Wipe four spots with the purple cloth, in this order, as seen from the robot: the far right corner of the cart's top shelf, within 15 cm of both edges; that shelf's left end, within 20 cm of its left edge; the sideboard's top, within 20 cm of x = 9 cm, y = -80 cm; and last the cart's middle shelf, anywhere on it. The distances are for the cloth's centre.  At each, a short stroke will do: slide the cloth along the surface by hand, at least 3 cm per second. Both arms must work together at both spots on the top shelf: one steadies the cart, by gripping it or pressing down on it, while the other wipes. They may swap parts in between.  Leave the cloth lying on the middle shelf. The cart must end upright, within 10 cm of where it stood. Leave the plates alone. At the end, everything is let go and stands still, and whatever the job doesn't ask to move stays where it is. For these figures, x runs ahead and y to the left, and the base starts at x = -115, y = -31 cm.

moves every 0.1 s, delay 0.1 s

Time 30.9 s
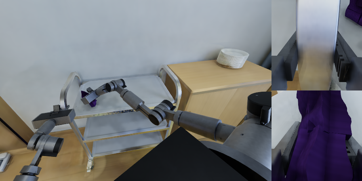C538 R413639406433560544555500584028e524602333 L393630377480535592598500521025e419615236 E463538

hold
R506491499500502500490
R513481499500504500490
R525464500500506500490
R534448502501509500490
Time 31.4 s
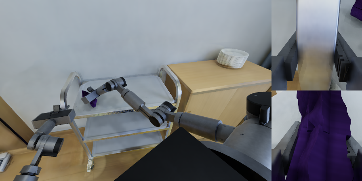C538 R418635405436562545558500582028e525604332 L393630377480535592598500521025e419615237 E463538

R544446505501510500490
R550448507501509501490
R557455512500509500490e508503504
R561462515499510499490e507499507
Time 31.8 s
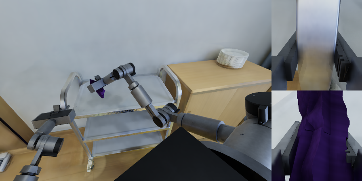C538 R437613407442561554568499573028e529607334 L393630377480535592598500521025e419615237 E463538

R564471518498509500490
R566476520498508500490
R568479523499508499490
R568480522499507499490
